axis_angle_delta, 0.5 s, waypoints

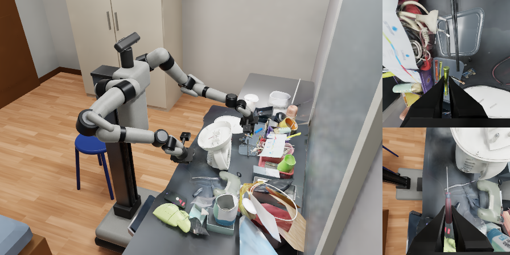R 355 -163 159, 9 50 -86, 99 7 15, 13. L 580 289 80, 26 7 -96, -96 -6 -27, 9. Camera 768 -1210 1123, -29 77 -56, 94 35 0

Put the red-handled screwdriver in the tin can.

right position: 10.7 -10.2 8.4; rotation: -0.74 -0.43 0.52 29.1; gripper: 0.7
left position: -2.8 2.0 14.5; rotation: 0.42 -0.35 -0.84 36.1; gripper: 0.3
